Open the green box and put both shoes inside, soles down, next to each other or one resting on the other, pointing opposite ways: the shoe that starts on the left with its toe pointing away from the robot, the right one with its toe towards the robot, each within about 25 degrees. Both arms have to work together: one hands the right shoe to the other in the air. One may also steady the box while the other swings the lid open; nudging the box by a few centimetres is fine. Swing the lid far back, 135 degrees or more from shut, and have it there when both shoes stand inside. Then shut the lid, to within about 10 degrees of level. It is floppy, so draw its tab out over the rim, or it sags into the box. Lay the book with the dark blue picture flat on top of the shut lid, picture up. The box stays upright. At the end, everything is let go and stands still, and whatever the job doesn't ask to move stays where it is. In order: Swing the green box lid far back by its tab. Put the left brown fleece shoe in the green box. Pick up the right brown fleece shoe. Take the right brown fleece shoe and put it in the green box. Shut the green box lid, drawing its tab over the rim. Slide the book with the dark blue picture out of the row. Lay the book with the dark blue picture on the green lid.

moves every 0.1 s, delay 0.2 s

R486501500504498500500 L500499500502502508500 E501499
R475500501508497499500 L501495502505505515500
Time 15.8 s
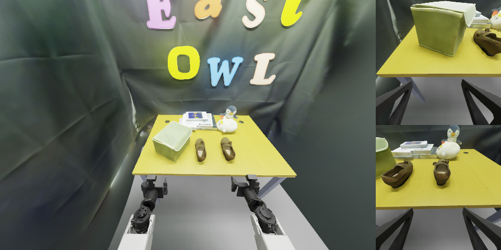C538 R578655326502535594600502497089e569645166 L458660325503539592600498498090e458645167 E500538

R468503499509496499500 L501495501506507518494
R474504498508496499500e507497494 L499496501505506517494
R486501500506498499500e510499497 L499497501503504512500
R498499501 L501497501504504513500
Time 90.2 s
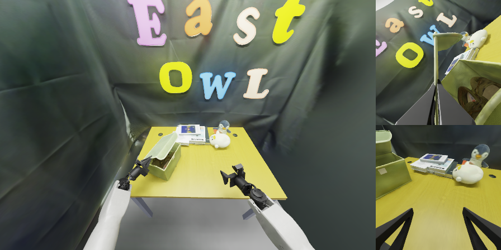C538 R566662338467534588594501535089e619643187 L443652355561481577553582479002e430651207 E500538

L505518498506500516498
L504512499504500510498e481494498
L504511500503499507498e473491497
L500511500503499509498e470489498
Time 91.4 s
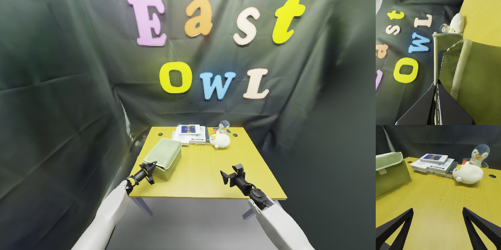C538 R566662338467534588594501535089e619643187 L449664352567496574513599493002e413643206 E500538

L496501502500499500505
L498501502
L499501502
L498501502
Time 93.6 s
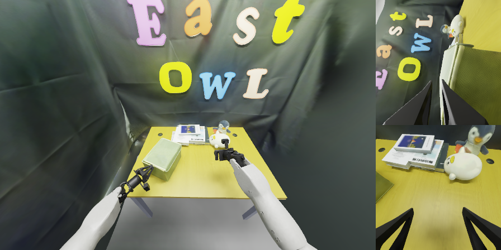C538 R559660375487566574599502516087e601650235 L441662346565495576513599495021e398635200 E500538

R491501540491505497500e506475558 L495490483497498496510
R489503540491505498500e496476556 L497490485497497495505
R487504541491506498491e488476556 L497493490496496493500e496494486
R485503543490506498491e481475556 L497496496495495491500e499498490
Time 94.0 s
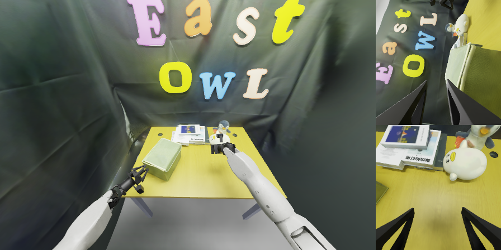C538 R556662386493575565600501510085e603643254 L436654340562493578518598495035e393630193 E500538

R482502542491506499500e476475553 L496495500495494491500
R486498529495503500500e487480537 L495492502495492489500
R493495516e500486521 L494491502494491486500
R501495506 L495492501493491485500
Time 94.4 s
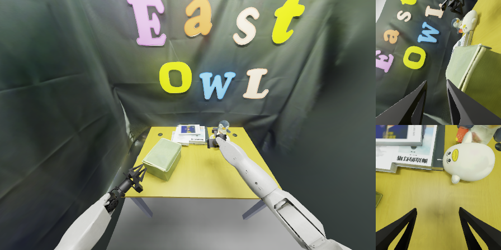C538 R551666399499583556600500503076e599635270 L433650340553491584530595491035e394629189 E500538

R507501501 L495492501494490486500
R505503500e514491506 L494490502494490486500
R501503500e517488508 L495490502494491485500
R505499503 L498489502494492485500
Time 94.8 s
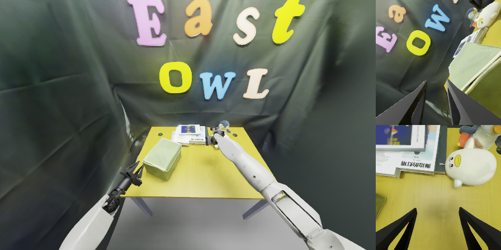C538 R549664401498583555600501503076e599631275 L428645342537489592551586490035e398632186 E500538

R507494506 L501488503494492484500
Re515488508 L506485505494494484500
R495507496e518486509 L509484507494495483500
R501503499 L513480510494497483500
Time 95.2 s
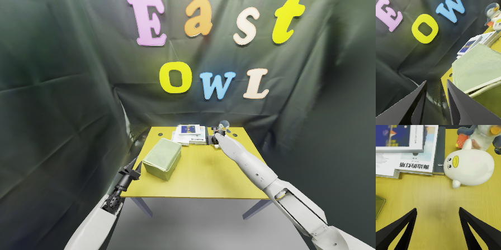C538 R550663402499583556600500502076e603629277 L426641344522492597569571490035e404635184 E500538

R507496504 L516476511495498483500
Re514486508 L519476512495498482500
R496506497e516485509 L520476512495499482500
R501503499 L521476512495499482500
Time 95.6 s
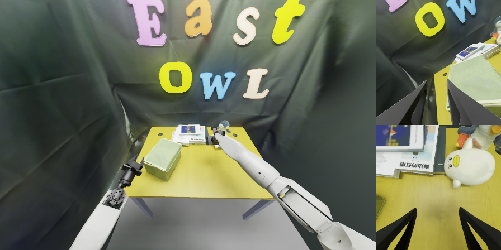C538 R553662397499583556600500501076e609624273 L433632344515498599585551488035e412639183 E500538

R505497503 L520475512495499482500
L519477511496499483500
R497506497e513485508 L517480510497500486500
R497505497e514483510 L514485508498500488500
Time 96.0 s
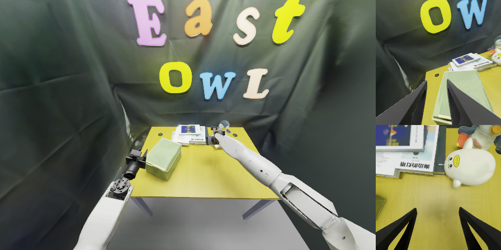C538 R554662397499583556600500501076e612621275 L438624349512503599596527488035e420645189 E500538

R504497503 L509491504499500493500
R507493506 L508493503499500495500
R499504498 L508493503498500495500
R496510494e509488507 L509492503499500494500
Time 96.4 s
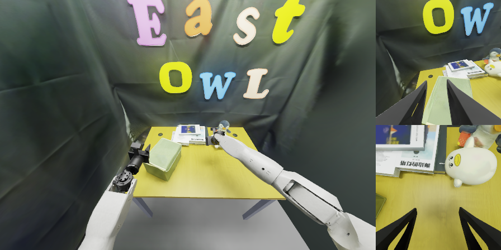C538 R554661397499583556600500501076e615617277 L442619352511506599598513488035e427649195 E500538

R497509495e510486507 L509491503500500494500
R503498502 L508494502499500495500
R506490508 L507494502499500495500
L507493502500500495500
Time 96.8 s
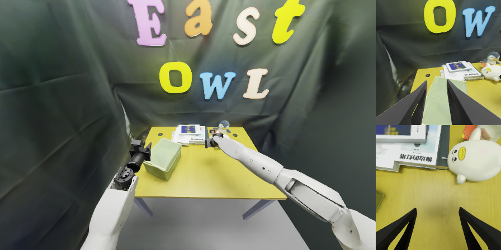C538 R552665395498584554600500503076e617615278 L444616354511508599599505489035e430650198 E500538

R496509495e507489506 L506495502500500497500
R497509494e506490505 L504498501
L503499499
R504493506 L502500499
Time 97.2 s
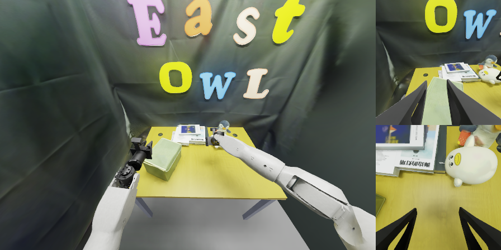C538 R552665395499584555600500502076e618612279 L446615355511509599599500489035e433651200 E500538

L502500499
R497507496 L502500499
R498506497 L502500499
R499502499 L502501499
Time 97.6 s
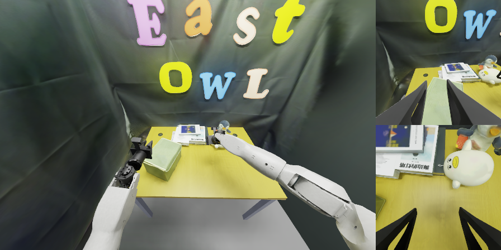C538 R554662397499583556600500502076e619610280 L446614355511509599599500489035e433651201 E500538

L501502500
hold
hold
hold
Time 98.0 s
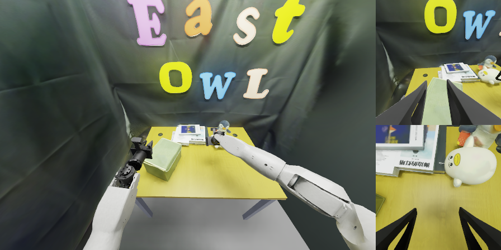C538 R553663396499583556600500502076e619610280 L446614355511509599599500489035e433651201 E500538

B505501500
B510504500
B514506500
B516509500
B517510500
B517510500
B517510500
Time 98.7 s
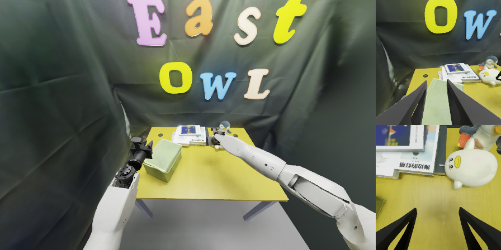C538 R551665400499583555600500502076e617612284 L444616358511509599599500489035e432653204 E500538

B517510500
B517511500
B518511500
B518511500
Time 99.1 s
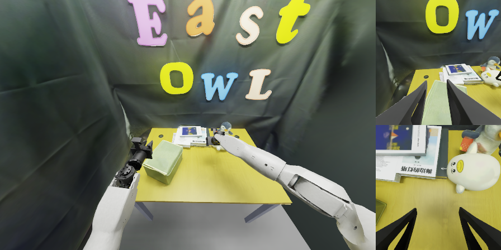C537 R552664398500583556600500501076e617611281 L445615357512509599599500488035e430652203 E500538

B518511500
B518511500
B517510500
B517510500
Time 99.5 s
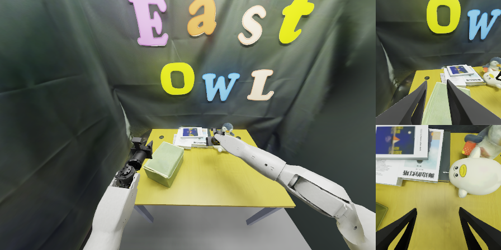C537 R546662407499583555600500502076e613609291 L439613364510509599599500490035e427650210 E500538

B517510500
B517511500
B517511500
B517511500
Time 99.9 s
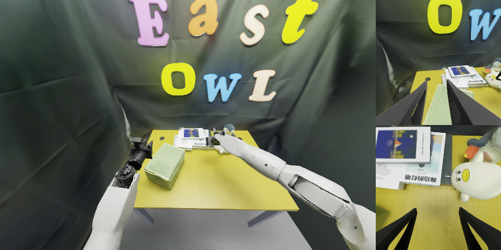C539 R544666402499583556600500501076e610614285 L437617360511509599599500489035e424654206 E500538

B518511500
B518510500
B518510500
B517510500
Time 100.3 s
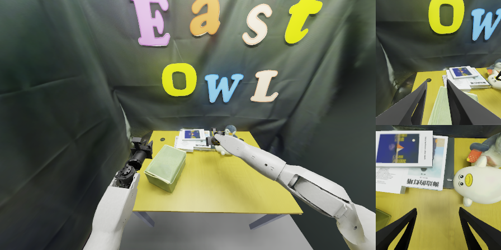C538 R547665400499583555600500502076e613612284 L440616358511509599599500489035e427653204 E500538

B517511500
B517511500
B517511500
B517511500
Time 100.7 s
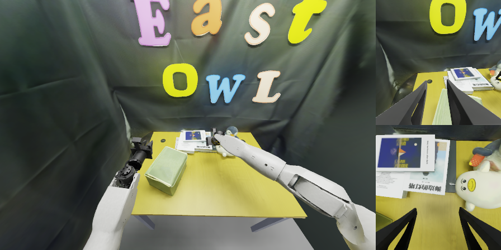C537 R555660404498583555600500503076e623607289 L449611361509509599600500491035e438648207 E500538

B517510500
B517510500
B518510500
B518511500
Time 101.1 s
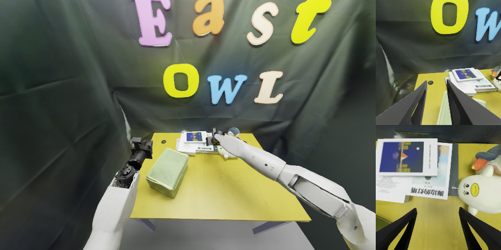C538 R551665401499583555600500502076e617612285 L443616359511509599599500489035e431653205 E500538

B518511500
B517511500
B517511500
B517510500
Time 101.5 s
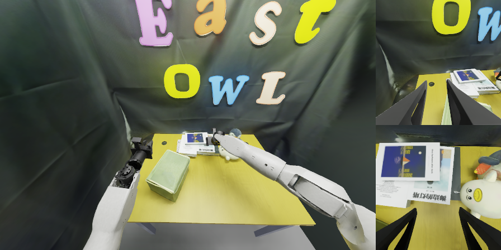C538 R550666400499583555600500502076e616614284 L443617359511509599599500489035e430654205 E500538

B517510500
B518510500
B518511500
B518511500
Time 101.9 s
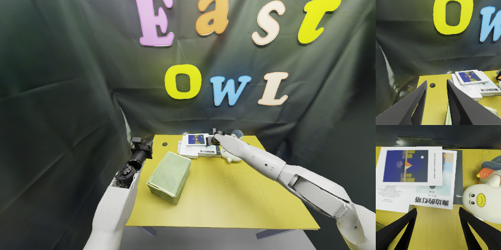C538 R549663400500583555600500501076e615610284 L442614359512509599599500488035e428651206 E500538

B517511500
B517511500
B517510500
B517510500
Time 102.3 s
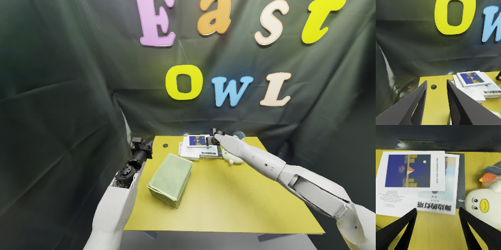C538 R550663401499583555600500502076e616610285 L443614359511509599599500489035e430651206 E500538

B517510500
B517511500
B517511500
B518511500
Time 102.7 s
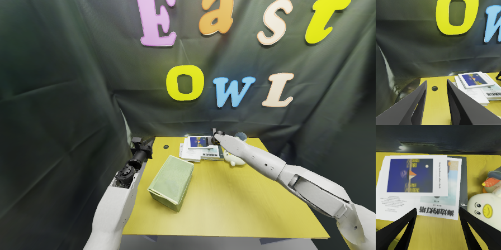C538 R550665399500583555600500501076e615613282 L442616358512509599599500488035e428654204 E500538

B518511500
B518511500
B517510500
B517510500
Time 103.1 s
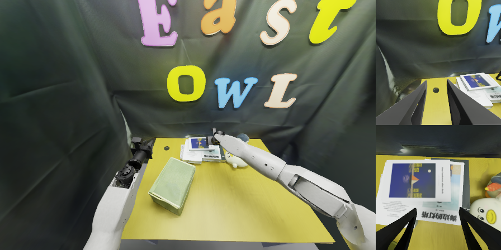C538 R549663402499583555600500502076e615610286 L442614360511509599599500489035e429651206 E500538

B517510500
B517511500
B517511500
B517511500
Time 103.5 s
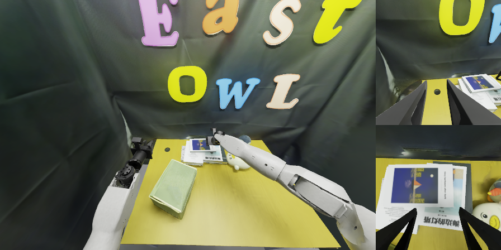C538 R552665399499583555600500502076e618613283 L445616357511509599599500489035e432653203 E500538

B518511500
B518510500
B518510500
B517510500
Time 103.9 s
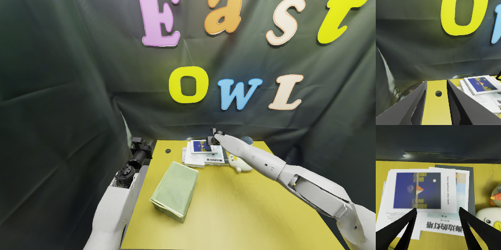C538 R546666401499583555600500501076e612613285 L439617360511509599599500489035e426654206 E500538

B517511500
B517511500
B517511500
B517511500
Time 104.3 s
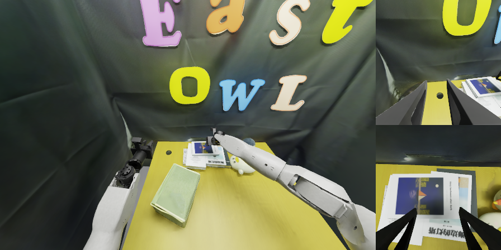C538 R550664403499583555600500502076e615611287 L442615361511509599599500489035e429652208 E500538

B517510500
B517510500
B518510500
B518511500
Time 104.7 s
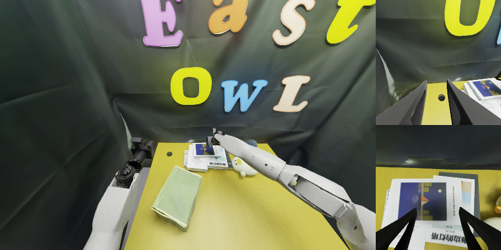C538 R552665401499583555600500502076e618612285 L445616359511509599599500489035e432653205 E500538

B518511500
B518511500
B517511500
B513508500
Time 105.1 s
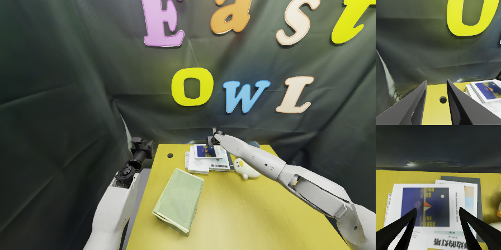C538 R551664400499583555600500502076e616612284 L443615358511509599599500489035e430653204 E500538

B508506500
B504503500
hold
hold
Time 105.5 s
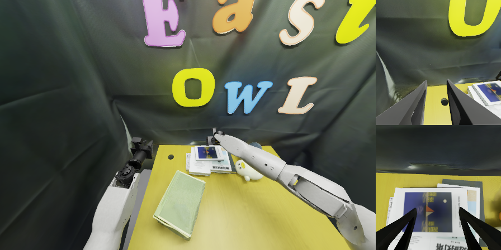C538 R551665399499583555600500502076e617612284 L444616357510509599599500489035e432653203 E500538

hold
R498510512497500500500
R497519524494500500500
R497516523495501499500
R492512523495500500500
R491516527494499500500e468486525
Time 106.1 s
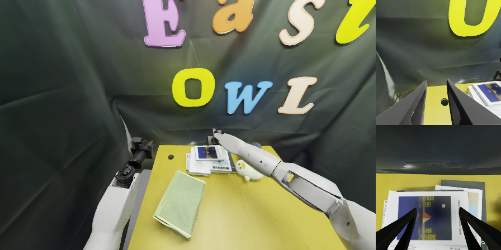C538 R553670404500586551600500500076e613611287 L445616357510509599599500489035e432653203 E500538

R496513523496500499500e474484523
R496509525496500499500
R493512529495500501500
R499510521497501499500
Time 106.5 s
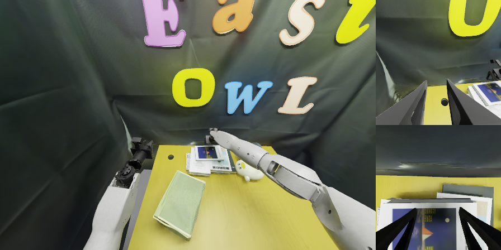C538 R551678412499590544600500502076e601608295 L445616357510509599599500489035e432653203 E500538

R491511514497499500500
R490516515496498501500
R501514511497501498500
R495508509
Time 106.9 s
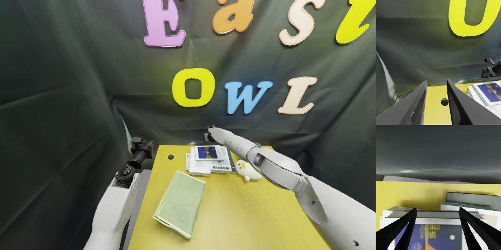C538 R550683420498592540600502502076e588604301 L445616357510509599599500489035e432653203 E500538

R492510508499499500500
R501509506
R496508503
R492508502
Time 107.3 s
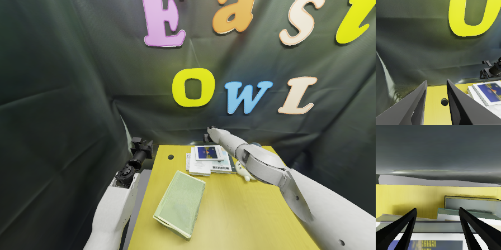C538 R551688424500593537600499501076e575602303 L445616357510509599599500489035e432653203 E500538

R499509502
R497505502e467497500
R496503502e481502501
R492507500
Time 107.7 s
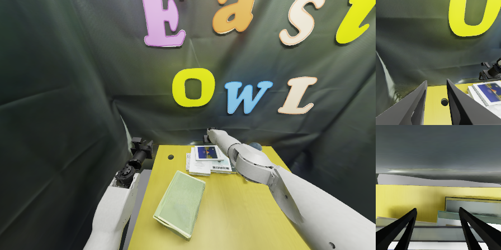C538 R551692424500593537600499501076e564601304 L445616357510509599599500489035e432653203 E500538

R498512499
R502513499
R502511499
R501507500
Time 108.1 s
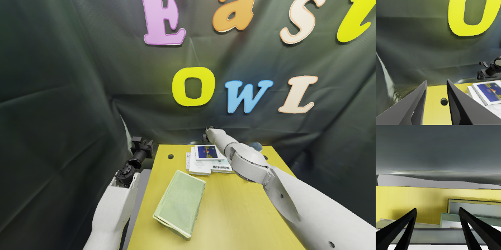C538 R548690425500593538600500502076e560600304 L445615357511509599599500489035e432653204 E500538

R501504500
R499503500
R499502499
hold
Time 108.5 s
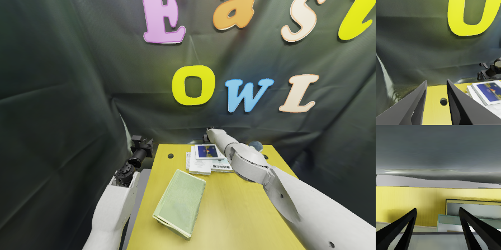C538 R549690426500593537600499500076e558600305 L444613358512508599599500488035e430653206 E500538

hold
R504504499e495499500
R505505498e492498500
R499504497
